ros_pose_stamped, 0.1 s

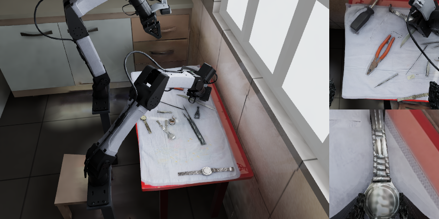R 476 167 14, 31 53 -79, 86 -51 0, 35. L 280 277 313, 47 0 -88, 2 -100 1, 94. Camera 149 -784 884, 11 71 -70, 99 -15 1
right_pose: {position: {x: 0.4761, y: 0.1670, z: 0.0139}, orientation: {x: -0.822, y: -0.469, z: -0.280, w: 0.162}}
right_gripper: {position: 0.0352}
left_pose: {position: {x: 0.2800, y: 0.2771, z: 0.3128}, orientation: {x: 0.969, y: 0.010, z: 0.245, w: 0.004}}
left_gripper: {position: 0.0940}

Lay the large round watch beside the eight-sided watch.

right_pose: {position: {x: 0.4764, y: 0.1681, z: 0.0279}, orientation: {x: -0.821, y: -0.468, z: -0.281, w: 0.163}}
right_gripper: {position: 0.0256}
left_pose: {position: {x: 0.2799, y: 0.2770, z: 0.3129}, orientation: {x: 0.969, y: 0.010, z: 0.245, w: 0.005}}
